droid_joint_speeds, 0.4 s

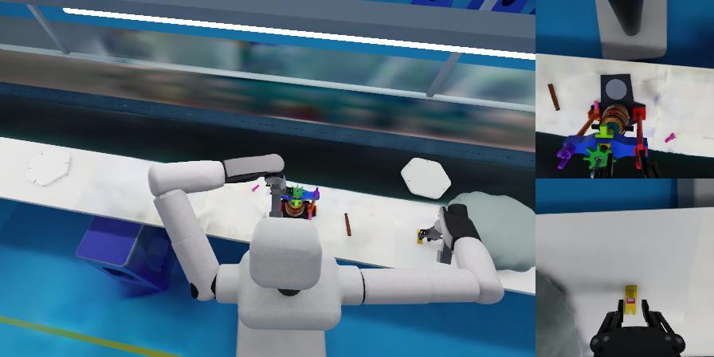R joints 88 89 -119 -70 -100 -60 -19, 263 -618 55, 0 0 -100, 21 98 0, 27. L joints -125 22 123 -106 -12 -20 -54, 366 8 257, 12 -15 -98, 6 99 -15, 41. Camera -113 34 1297, 47 3 -88, 2 -100 -2

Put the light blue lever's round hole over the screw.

[0.00, 0.00, 0.00, 0.00, 0.00, 0.00, 0.00, 0.63, 0.12, 1.58, 0.26, -0.72, 1.26, -0.24, 0.44, 0.41]
